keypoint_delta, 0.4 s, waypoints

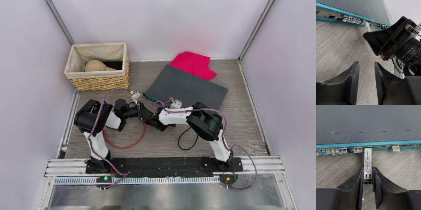R 79 918 447, 51 52 68, 82 -7 -56, 13. L -50 882 447, 94 15 31, 29 -80 -52, 25. Camera 951, -2 87 50, 100 3 0

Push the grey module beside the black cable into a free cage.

R500499502513495495492498508 L500500500501496497499504502
